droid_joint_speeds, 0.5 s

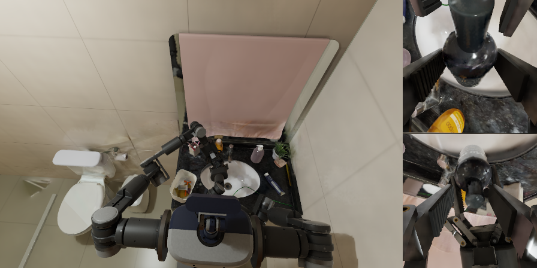R joints -67 107 26 -104 149 -107 35, 468 -47 173, 72 -3 -69, -20 95 -24, 43. L joints -143 -102 144 -60 -62 87 101, 501 -47 124, -22 -45 -87, -43 84 -33, 57. Camera -152 24 1383, 57 3 -82, 6 -100 0

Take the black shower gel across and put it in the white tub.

[-0.05, 0.03, -0.01, -0.01, -0.43, -0.34, 0.52, 0.41, -0.11, 0.16, -0.06, -0.21, -0.25, 0.31, -0.12, 0.78]
